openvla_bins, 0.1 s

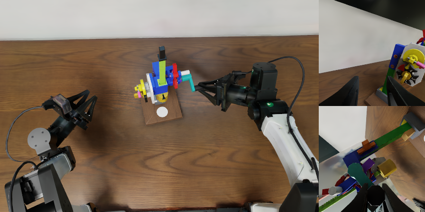R 134 -59 770, -83 -24 51, 12 81 58, 16. L -214 -30 754, 61 -77 19, 76 50 -41, 32. Camera 932, 0 -38 -93

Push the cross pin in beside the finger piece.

128 128 128 128 128 128 0 128 128 128 128 128 128 93
